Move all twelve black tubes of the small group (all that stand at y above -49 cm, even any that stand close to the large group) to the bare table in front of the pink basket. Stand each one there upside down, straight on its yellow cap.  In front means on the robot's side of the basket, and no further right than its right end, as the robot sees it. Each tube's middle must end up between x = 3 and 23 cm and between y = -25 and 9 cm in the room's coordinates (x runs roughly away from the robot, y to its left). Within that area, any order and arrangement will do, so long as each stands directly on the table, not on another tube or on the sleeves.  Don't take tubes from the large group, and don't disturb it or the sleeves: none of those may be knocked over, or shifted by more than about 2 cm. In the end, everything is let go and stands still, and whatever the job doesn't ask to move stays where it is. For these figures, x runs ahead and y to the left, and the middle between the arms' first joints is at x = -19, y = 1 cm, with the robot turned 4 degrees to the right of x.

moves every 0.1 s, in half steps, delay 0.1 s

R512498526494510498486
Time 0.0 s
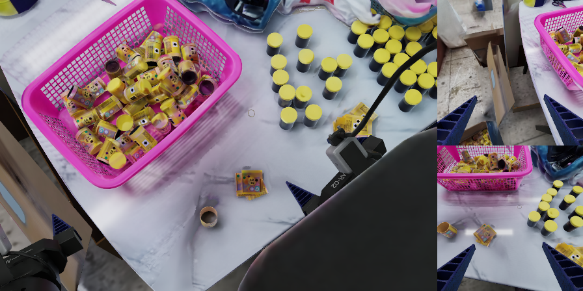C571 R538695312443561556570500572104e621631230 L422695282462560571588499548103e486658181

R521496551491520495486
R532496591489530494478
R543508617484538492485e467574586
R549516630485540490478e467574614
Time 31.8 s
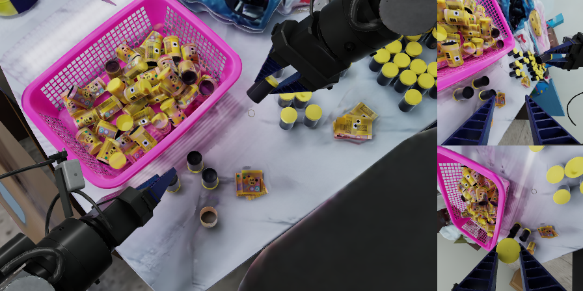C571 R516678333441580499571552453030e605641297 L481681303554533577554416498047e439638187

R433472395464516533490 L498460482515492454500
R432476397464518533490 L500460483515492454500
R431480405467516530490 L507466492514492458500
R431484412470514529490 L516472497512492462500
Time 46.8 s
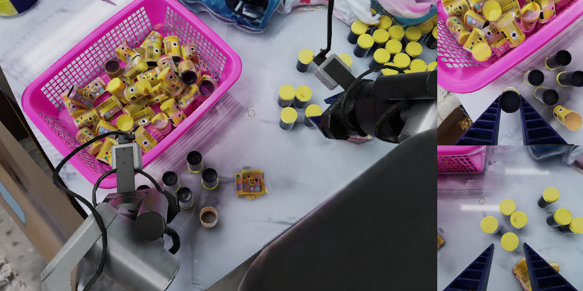C571 R547708341457581539568500574047e626635277 L469709300494587549599500513028e441638213

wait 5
R497520503 L500518500
R493538508 L500534500
R491542507 L502542494
R493538508 L501538496
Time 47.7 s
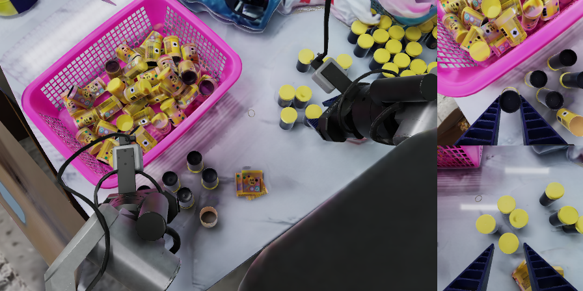C571 R546715342458582539568500574047e624637277 L469714301493587549599500513028e442639212

R494526504499502497500 L501526496
R497514503 L500516496500502500490
R496504500500500500472 L501508498501502498514
R500502500500500500472 L499504497500500500514
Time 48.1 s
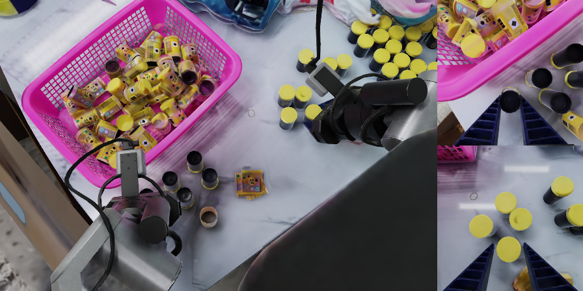C571 R545718342459582539568500573036e622639278 L469717301494587550599500512031e443640212

R499500502500500500483 L499502497500500500510
R500500500500500500489
R500500500500500500489
R500500500500500500489
hold
R500478500 L501476498
R500454500 L500452500
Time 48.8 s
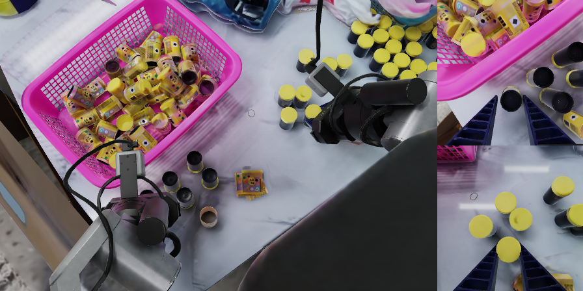C571 R546717342459583538568500573030e622638279 L469717300494587549599500512040e442639211

R497430503492506505490 L500448506505498491500
R497420501481514510490 L502456505509498482500
R491422501473522513490 L500460500513496471500
R482430495464528516490 L504456501516496463500e478490440
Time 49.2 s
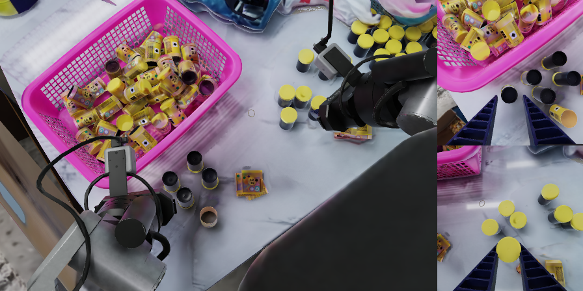C571 R545703341458585531575514565030e625633283 L470707300505584554598486513040e438636206

R469434486461530517490 L501456498517496461500e482490440
R461436479461530517490 L503454499517494461500
R451442466461528519490 L501456498516494463500
R445446464461528517490 L505456498517496461500
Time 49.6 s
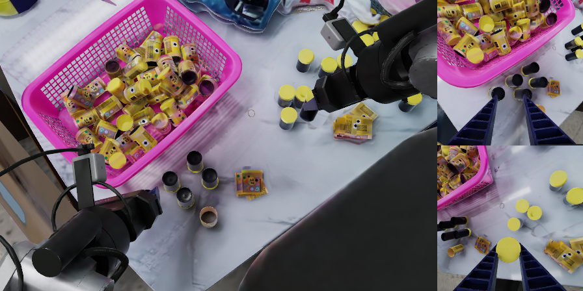C571 R538691335452586514583541538030e622633289 L471697300527572564589456512040e434633195

R442454461459528517490 L504460495515494461506
R440456460461530519490 L500462496514494463506
R441462458459530519490e467532496 L503460497516494463505
R439464458459528517490 L501462496516494463500
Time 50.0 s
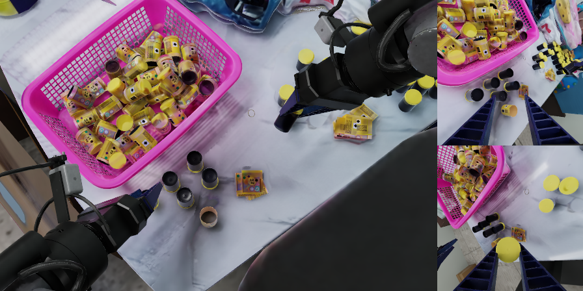C571 R526683326442582499582558503030e616637291 L474687299544553573572431507047e433631187

R438468459459530517490 L507464494515494461500
R437472457459530519490 L508464497513494460500
R436474454459530519490 L511462498515494461500
R436474454459530519490 L513462501515494461500
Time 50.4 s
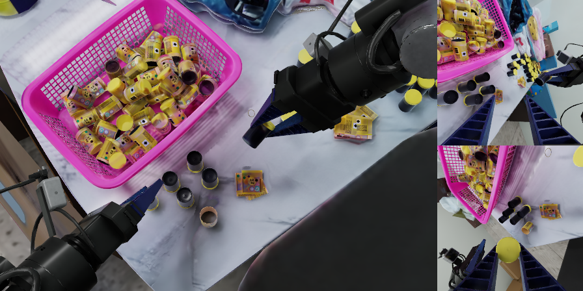C571 R513677317431572490570562466030e609644287 L477679298554530579549413499047e440638182

R435476452459528519490 L517466500515494461500
R435478452459528519490 L519468501515494461500
R437484457461526517490 L522476504512494462500
R440488462465526514490 L524482509513496464500
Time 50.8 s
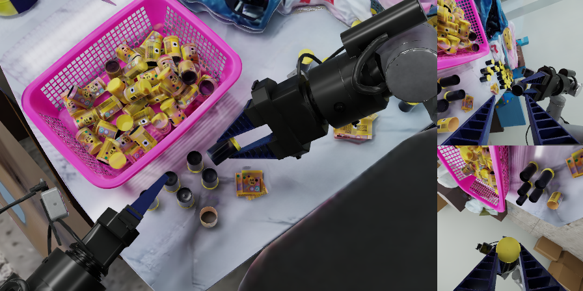C571 R500673308420558486552556435030e603651279 L482671299556505582523403490047e451647181

R455494472472520511490 L519492507511496472500
R469494480479514509490 L511500506506496479500
R488498493488508504490 L503502503504498491500
R497500497
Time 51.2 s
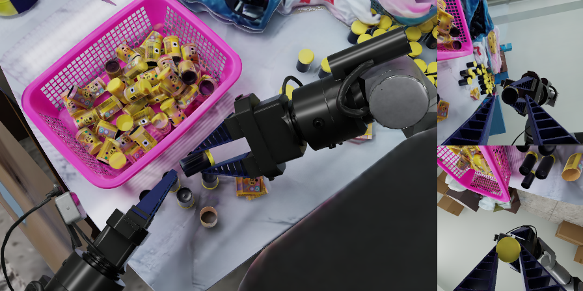C571 R493672304415551487541547422030e599654272 L485670300555491583508402484047e459652183

hold
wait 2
L523500513
L546500524
L546498520
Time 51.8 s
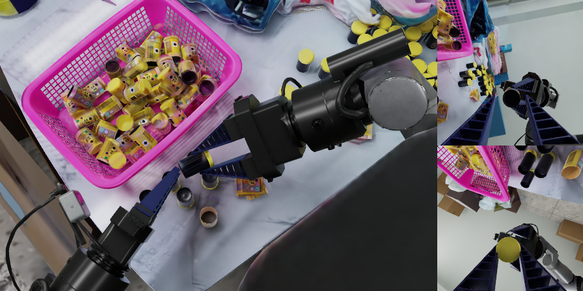C571 R493672304415551487541547421030e599654272 L489671302554491584508402484047e461653184

L527498513
Re511496506 L511498506500500500471
Re511496506 L506496502500500500471
L502498501500500500483
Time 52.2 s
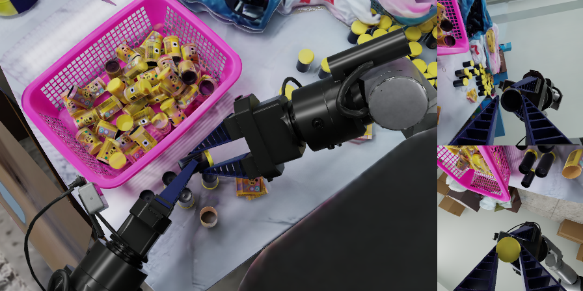C571 R493672304415551487540547421030e600654272 L493670304554491583508402484028e463654185

L502500501498500499491
L502500501500502500491
L502500501500502500491
R499500497500500500514
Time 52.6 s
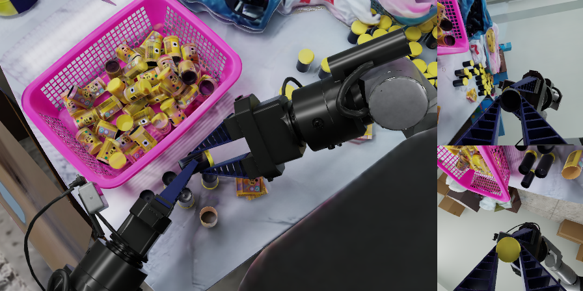C571 R493672304415551487540547421030e600654272 L493670304555491583508402484028e462654186

R499500497500500500514
R500500500500500500510
R500500504
R500500504
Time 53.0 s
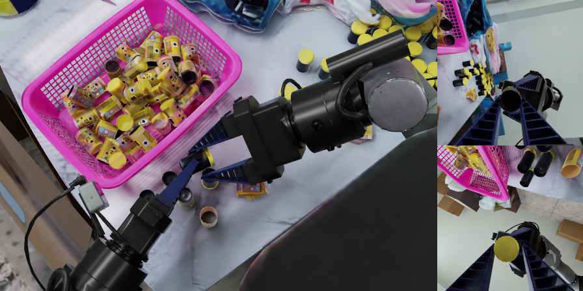C571 R493672303415551487540547421042e601653273 L493670304555491583508402484028e462654185

R500500504
hold
R519500512 L491500495
R539500521 L483500489
R551508528509496493500 L471508487496500509490
R551510528518490486500 L468516483492500521490
R552512533529484479500 L470522484489502534490
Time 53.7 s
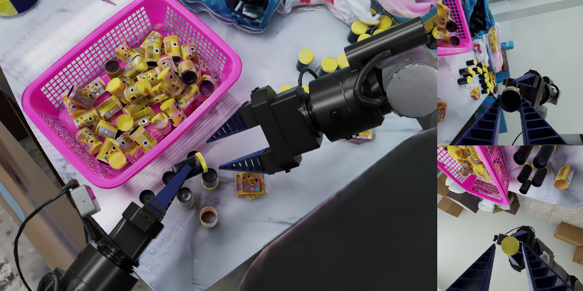C571 R502673308418556487545549425042e605650276 L488672301556498583515402487028e457651183

R551512534538478474500 L477526483486506542490
R552520539541478471500 L479530483486508544490
R549522540541478471500 L482532487485508546490
R546528537539476470500 L485534488485508546490
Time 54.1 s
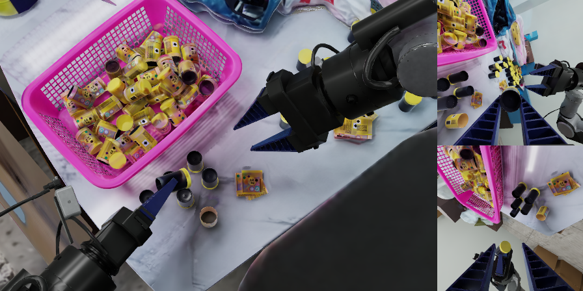C571 R513677317433574494566555449042e610644286 L482680298555526579545411498028e445642181

R543530538541476471500 L488534487487508544490
R542534535539478472500 L490536488486508544490e450450519
R540538535539476472500 L492538488486508544490
R538542534539476470505 L492536493487510544490
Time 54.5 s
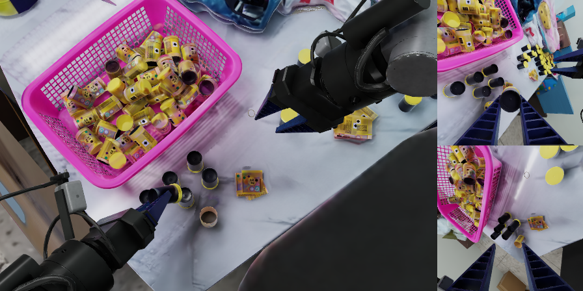C571 R523684326451587509584550477042e612639293 L479689295546552572572431505028e435633184

R535542532537476469505 L495540492486510544490
R532544529537476471500 L496538494486508544490
R532548529539478472500 L500538496486506544490
R528554523537476469500 L499538497486506544490
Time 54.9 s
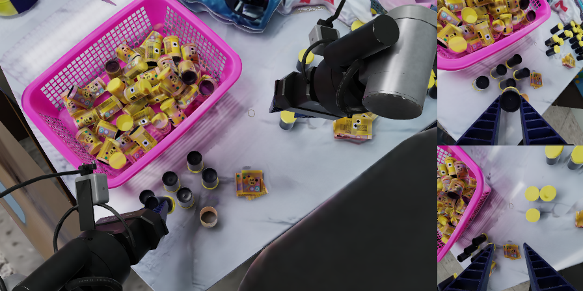C571 R530694334468590529594533503047e612638295 L476698293527573563591460507028e434634191

R524556520535476469500 L501540496484508541490
R520556516534478472500 L503538499485508539490
R514558509531480473500 L503538499486506537490
R506546500523484479500 L501528498489504528490
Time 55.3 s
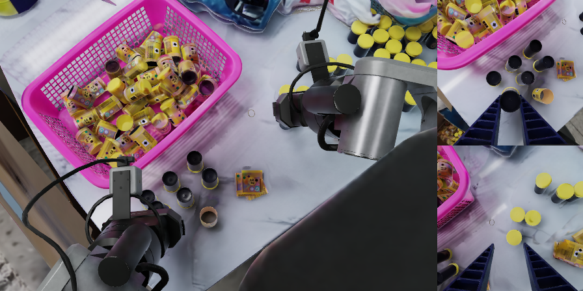C571 R535705340481585549597508524047e611640294 L476706293506585553599490505028e439639200

R501534496516488485500 L501520498491504522490
R501516496509494493500 L500510500496502511490
R500506494 L502504501
hold
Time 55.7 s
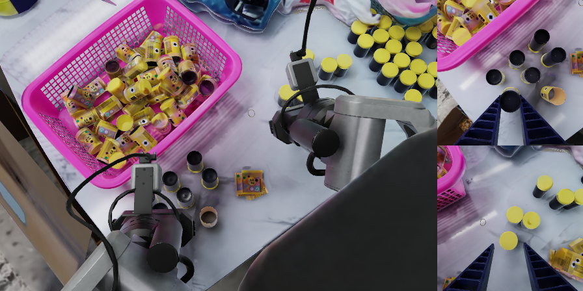C571 R535709339483582555596500529047e609642293 L476709293499587550600499504028e442641206

hold
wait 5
R498520506 L500516500
R496540509 L500532500
R500546511 L504540495
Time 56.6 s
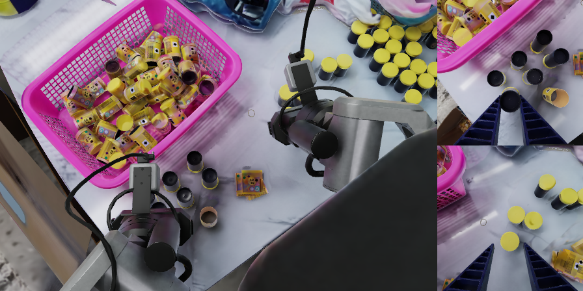C571 R534712340483582555596500529047e608643292 L475712293499586550600499504028e442641205

R498540510 L504536495
R499526508 L503524497
R500514506 L501514496
R500506504500500500472 L503506499499502502514
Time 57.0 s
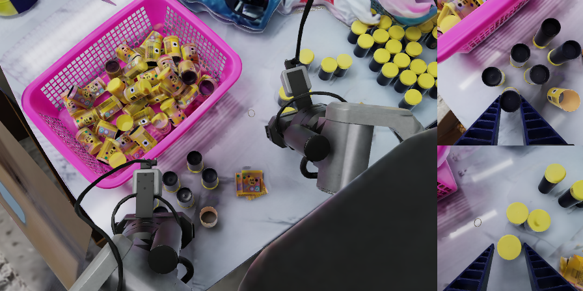C571 R534718341483582555596500529047e607644291 L475717293498587550600499504028e444643205

R499502502500498500472 L503504499499502502514
R499500502500500500483 L503502499500500500510
R501502503500500500489
R501502503500500500489
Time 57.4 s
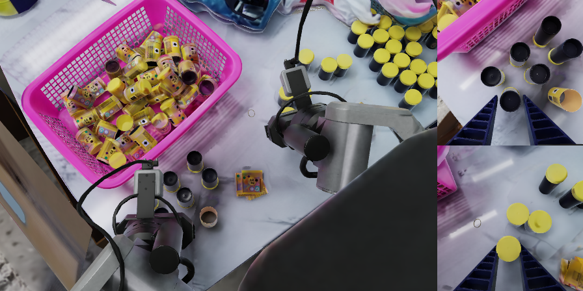C571 R534718341483582555595500530030e607644292 L476717293498587550600500504040e444643205

R501500503500500500489
hold
R502478501 L503476499
R502454501 L503452499
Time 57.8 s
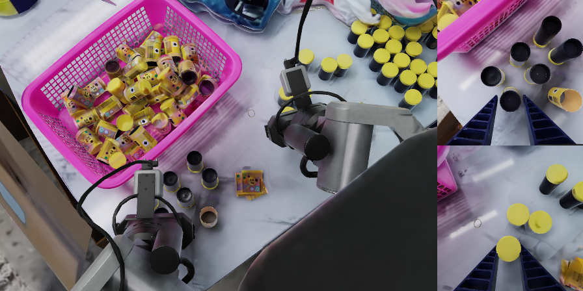C571 R535717341484582554596500529030e607643292 L476716292498587549600500504040e443642204

R495430502493504508490 L500446506506500489500
R493420502484510515490 L500454506510498480500
R489420502474516524490e517480513 L497456503512494468500
R485428494467520530490e516484508 L503452503516494457500
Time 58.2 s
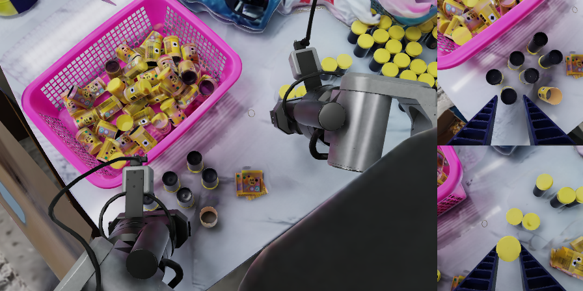C571 R534703340479587544597513522030e610639296 L477706293510583554599484505040e439638199

R480432484465522530490 L497452503516492457500
R471432474463522529490 L497452503516492457500
R460436465463522531490 L496452505516494457500
R455440461465522531490 L492456503516492457500e490480458
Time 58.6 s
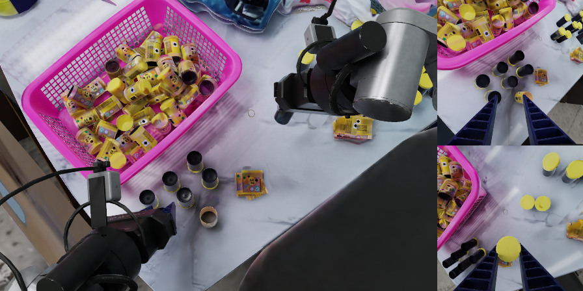C571 R528691333465591522593536499030e611638296 L478695293534569564587452505040e434633189

R452448456465522530490 L493456506516492457506e495486464
R451454456463522529490 L494456504514492456506
R448460452461522530490 L491458507514490458500
R449464453461522530490 L495458507514490456500
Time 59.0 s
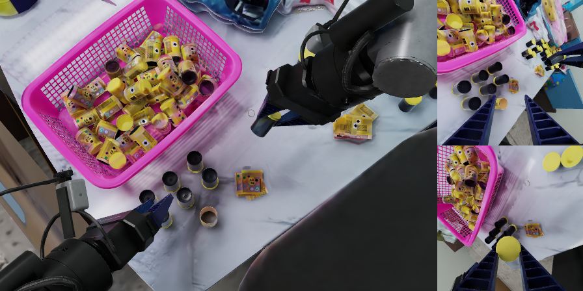C571 R517681323447585504581552472030e608642293 L478685295550546573567426501046e435632183

R448468450463522529490 L501458509514492456500
R446470452461522528490 L501458509514492456500
R442472450461522530490 L506458513515492454500
R441478454461524530490 L510462512515492454500
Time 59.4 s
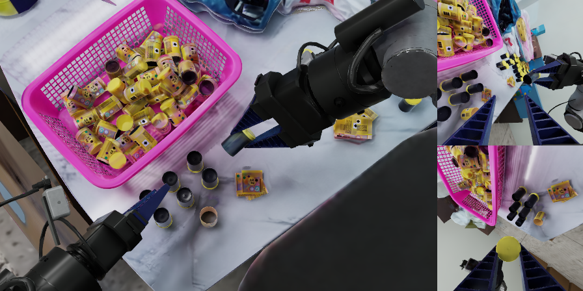C571 R506675312430571492563555445030e604648285 L481676297558519579539408494046e445642180

R444484455464520527490 L514470514514492458500
R445488460467518526490 L518478515512492462500
R458494471473516520490 L517488513509494469500
R472498479477512515490 L512496509509496478500
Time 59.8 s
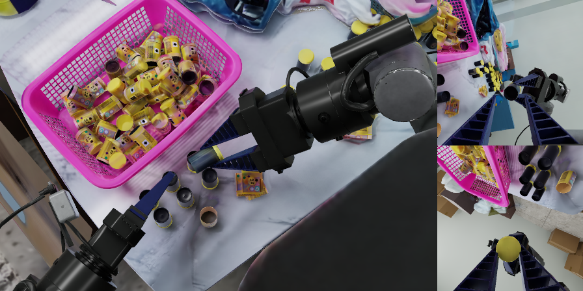C571 R495672304417554487544550425030e600653274 L485670299556496583513402486046e455650182

R486500491488506508490 L502500505504498489500
R497502497
hold
hold
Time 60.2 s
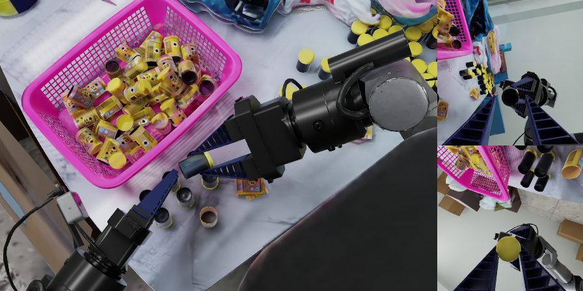C571 R493672303415551487540547421030e598654270 L485670300555491583508402484046e459653184

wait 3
L524502511
L550502521
L549498517
Re512494513 L528498511
Re512494513 L511500504500500500472
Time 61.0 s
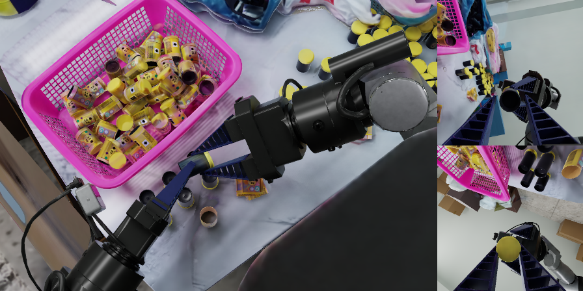C571 R493672303414550487540547421030e599654270 L492671303555491583508402485046e461654185

L508498501500500500472
L504500501500500500484
L504500500500500500491
L503500499500500500491
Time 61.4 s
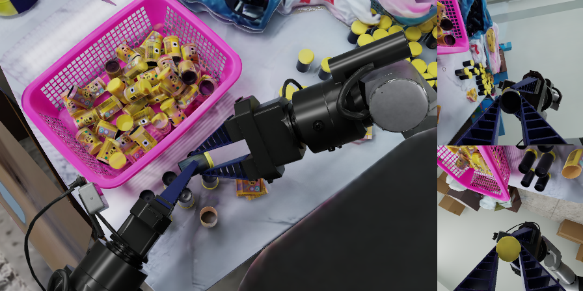C571 R493672303415550487540547422030e600654271 L493670304555491583508402485028e462654185

L503500499500500500491
R500500500500500500514
R500500500500500500514
R500500500500500500510
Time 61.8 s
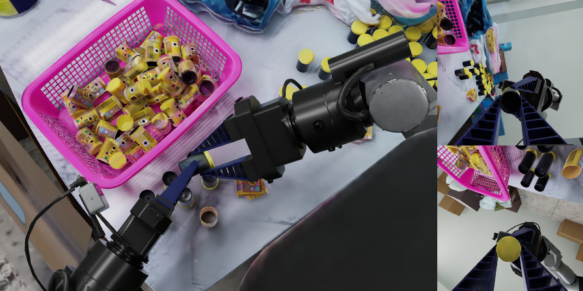C571 R493672303415550487540547421041e600654272 L493670304555491583508402485028e462654185

hold
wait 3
R519500512 L491500496
R539500521 L482500491
R556508538509494493500 L474508484496500511490
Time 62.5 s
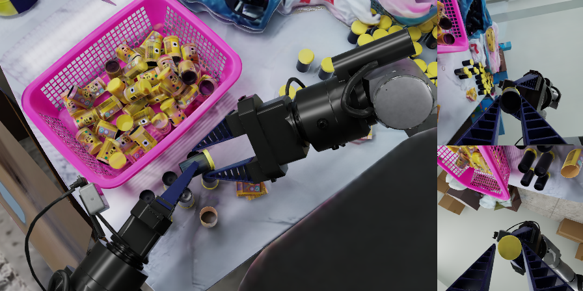C571 R496671305414550486540547422042e602652274 L492670303555491583508402484028e460653184

R562512545518486487500 L474516479492502521490
R565514561531478482500 L482522474490506532490
R565520572536472477500 L487528472486506542490
R560522578539470476500 L489528472485506546490
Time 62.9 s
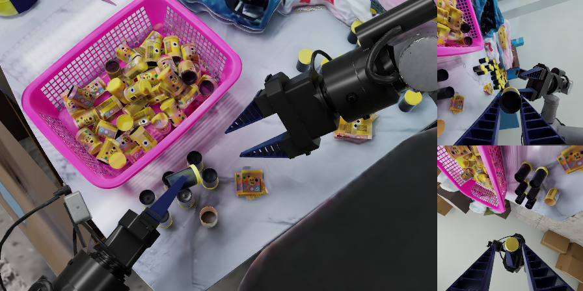C571 R510675316424563484558555440042e608646284 L487676297556512582530405493028e452647180

R558526578539470476500 L494530472485508546490
R556528579539470476500 L497530475486510544490e439444498
R554532578538472474500 L498532476486510544490e439440509
R551534579538472474505 L499534480487508544490
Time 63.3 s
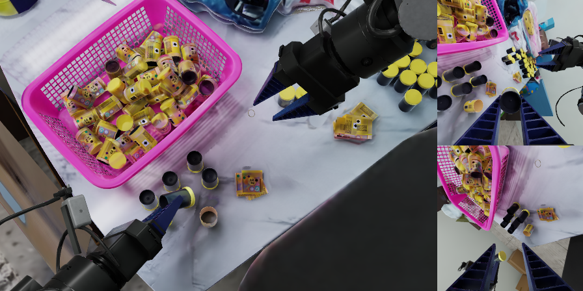C571 R522681332440579490578556472042e609638298 L485684292552540576559420502027e439636178

R550534577539470476505 L501536481487508544490
R548536576537470476500 L503536482486510544490
R546538577537470476500 L500538483485508546490
R544540576537470476500 L499534491486506544490
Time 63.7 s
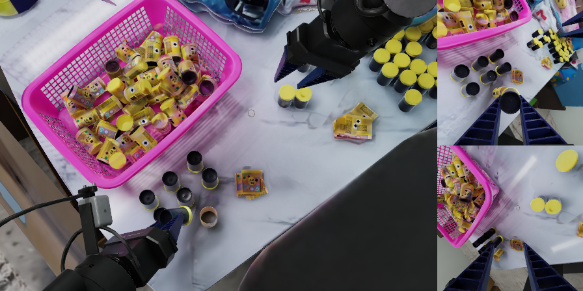C571 R532688348456590503590544506046e608632305 L484694288538564567583445506028e435632182

R544544575537470476500 L500538489484506541490
R541548573537470476500 L500538494486508544490
R541552573539470476500 L502540494486508544490
R535556560535472477500 L503538497485506539490
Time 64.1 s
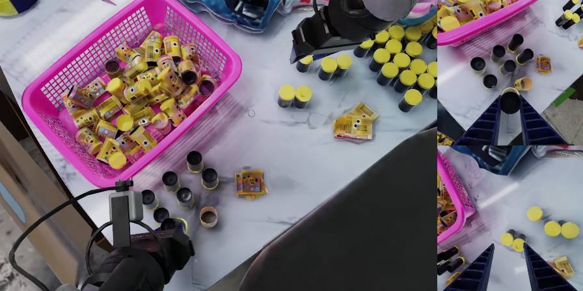C571 R540698364470593521591521537046e607630308 L483702286516580558597476506027e440640190

R532560551532474478500 L501538496486506537490
R517550528525480484500 L501528498489504530490
R509540510518484487500 L501520498491504522490
R502522501509490493500 L499510502496502511490
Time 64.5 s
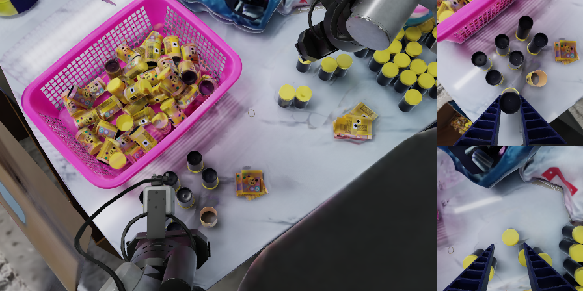C571 R545708371477591535585501553046e607631307 L483708285499586551600499504028e445644198

R500506500 L499504502
L496502500
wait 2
R498520506 L497518501
R496540509 L497534501
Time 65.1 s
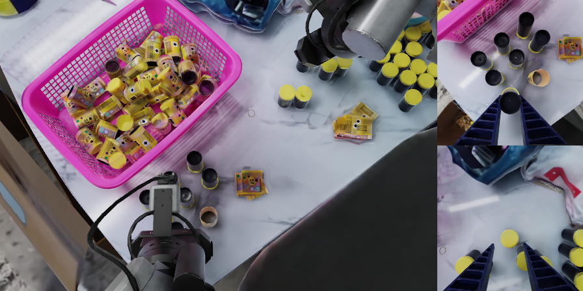C571 R544710372477590536584500554046e606633306 L483710286498586550600500504027e446645200

R498546506 L500540496
R498542506 L501536496
R498528506 L501524498
R501516503 L501516498
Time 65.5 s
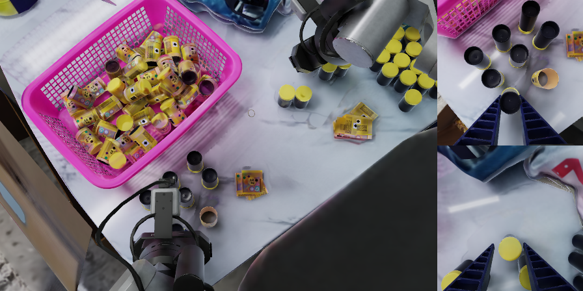C571 R544718372477591536585500553046e603635306 L483717285498587550600500504027e448646199

R500504504500500500472 L501508498500500500514
R502502501500500500472 L503504497500500500514
R500500500500500500483 L503500499500500500510
R500500500500500500489
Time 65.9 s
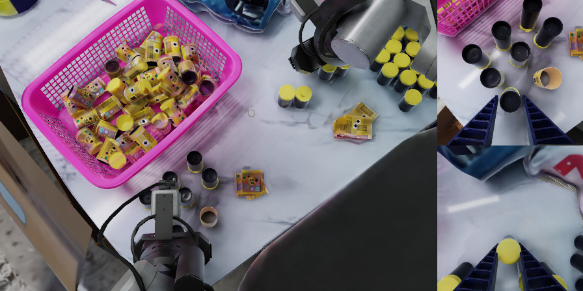C571 R544718373478591536585500553031e603635306 L482717285498587550600500504040e448647199

R500500500500500500489
R500500500500500500489
hold
R500478500 L501476498
R500454500 L501454498
R499432504492506505490 L498448506505498491500
R498424499483512511490 L499458508509498482500
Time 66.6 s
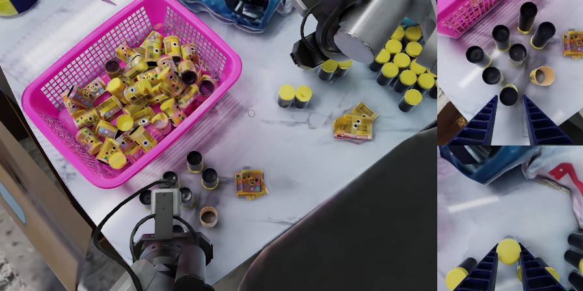C571 R544711372477592533585503552031e604633308 L483711285501586550600497504040e446645197

R489418494474518518490 L493460506511496470500
R483424478464524521490 L495456507514494463500
R473432460462526522490 L488454508516492463500e476472444
R463440441464526523490 L493456508515494461500
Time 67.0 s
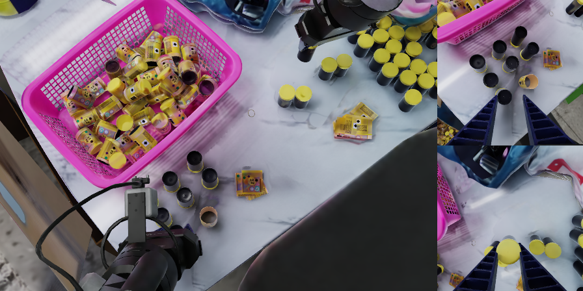C571 R540696366468594514590526534031e605628311 L484702286520578559596471506040e440639189

R456448430464524523490 L489458511515494461505
R452454424462524522490 L482460513514492463505
R453460422462524522490 L485460511514492463500
R451464421462522522490 L484462513514492463500
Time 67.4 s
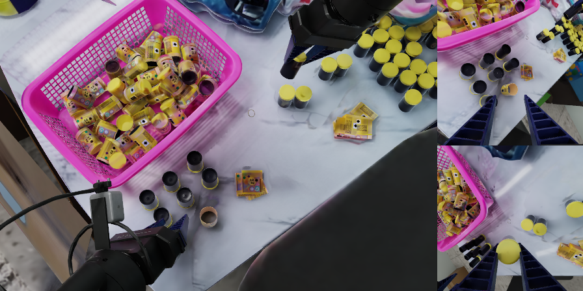C571 R530686350453588495588547506031e605630310 L483692288540562568582443504044e435633182

R449468421462524522490 L484464513512492462500
R447468420462524522490 L484464515512492464500
R447472420462524522490 L485464518514492463500e527530480
R446472422464524523490 L487464518515492461500e552558477
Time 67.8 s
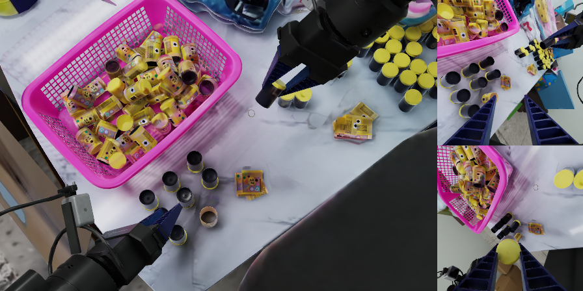C571 R519679333438576481578557475031e605637303 L483683291553541574562422499044e435631179

R445474419464524523490 L487464518513490460500
R443476420462524522490 L488464521513490460500
R440478422461524524490 L493466523513492460500
R439478423461524524490 L495468524513492460500
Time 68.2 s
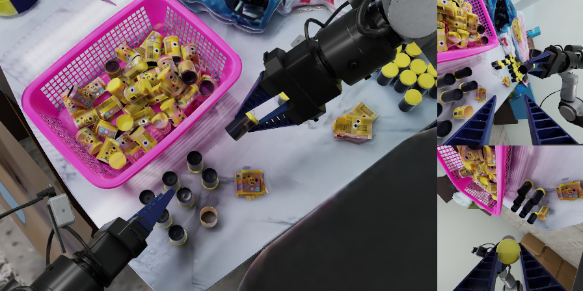C571 R507674317423558475561558446031e604645291 L482675295558516580536407493044e446642178

R439482430462522520490 L503474525512492464500
R439486436467520520490 L510484523511494466500
R452494456475516516490 L511492515510496474500
R468498471479512511490 L507500509505496481500
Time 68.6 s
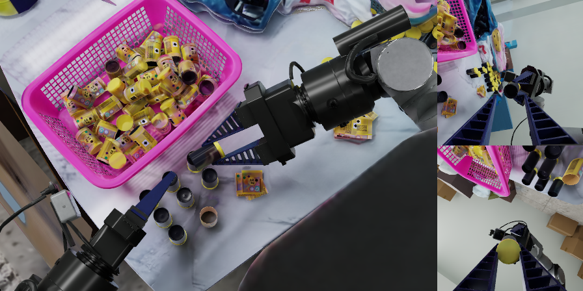C571 R495671305412540475544550425031e601652278 L485670300556495583512402485044e455650182

R485500490488508504490 L500502504502496490500
R497502497 L497504501
L496502500
hold
